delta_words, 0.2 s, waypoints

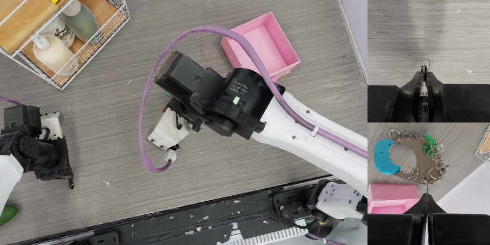R 10 567 183, -32 91 26, -77 -41 50, 2. L -308 722 0, 0 100 -1, 98 0 22, 4. Camera 764, 0 98 18, 100 0 0

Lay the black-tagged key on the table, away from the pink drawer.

R left 9 down 12 near 6 tipnear 1 ccw 1 tipright 1 close 2 L left 1 down 7 away 2 tipaway 0 close 4
